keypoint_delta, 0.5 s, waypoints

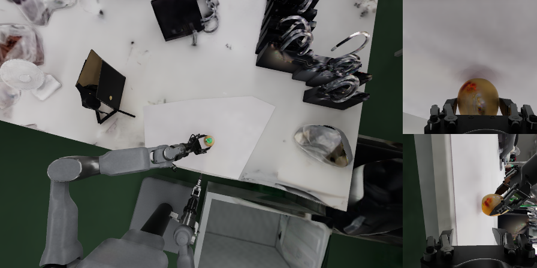R -1 1038 -145, 29 31 90, 10 -95 30, 59. L 43 1033 46, 70 67 26, -36 1 93, 60. Camera 1077, 0 100 8, 100 0 0

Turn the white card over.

R500501500501504498501495501 L500510500505500487495500513
